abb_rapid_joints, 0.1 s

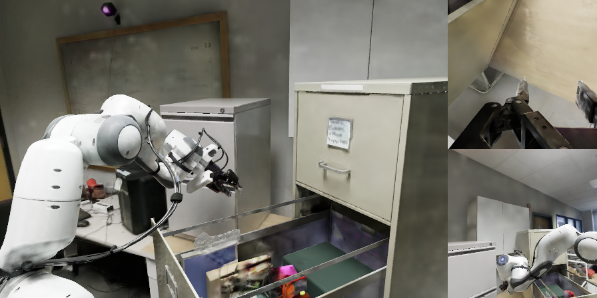R joints 11 20 -1 -101 -57 138 43, 750 25 356, 53 -48 -70, 8 85 -52, 59. Camera -182 -556 795, 81 54 -23, 55 -84 -3
MoveAbsJ [10.5,20.3,-1.3,-101.0,-56.8,137.6,42.9], vmax, fine, tool0;
g_MoveTo 58.9;

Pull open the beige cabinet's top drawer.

MoveAbsJ [9.8,15.2,-2.6,-106.1,-60.7,137.5,39.2], vmax, fine, tool0;
g_MoveTo 58.3;
